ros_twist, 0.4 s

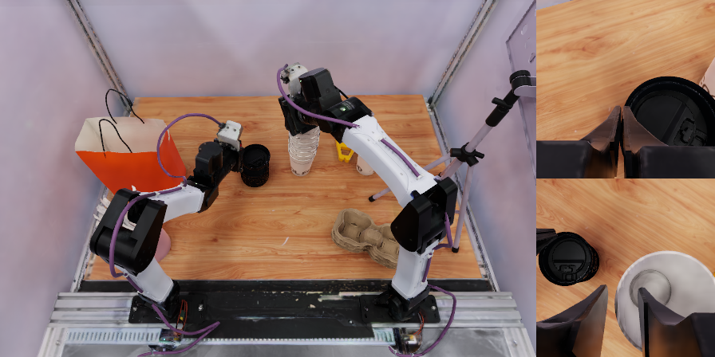R 432 -30 254, 66 43 -62, 55 -84 0, 27. L 433 119 133, 89 -39 -25, -40 -92 1, 2. Camera -166 22 945, 52 2 -85, 0 -100 -2

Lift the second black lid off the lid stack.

right_twist: {linear: {x: 0.001, y: 0.001, z: -0.016}, angular: {x: 0.00, y: 0.00, z: 0.00}}
right_gripper: {position: 0.026}
left_twist: {linear: {x: -0.002, y: 0.000, z: 0.027}, angular: {x: 0.00, y: 0.01, z: 0.00}}
left_gripper: {position: 0.001}
